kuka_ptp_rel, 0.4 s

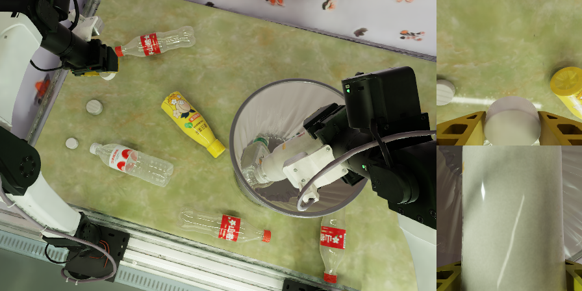R joints 29 96 117 -88 7 -115, 313 -154 305, 39 8 -92, 53 79 30, 57. L joints 12 113 105 -75 15 -3, 400 352 154, 16 -23 -96, 25 -93 26, 38. Camera 135 0 773, 24 6 -97, 26 -97 1

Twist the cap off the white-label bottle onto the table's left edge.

R: PTP_REL {A1 3.26, A2 1.31, A3 -1.75, A4 -0.42, A5 6.45, A6 -1.32}
R: GRIP(39.3)
L: PTP_REL {A1 1.45, A2 2.87, A3 -2.58, A4 6.84, A5 -5.44, A6 6.16}
L: GRIP(20.0)
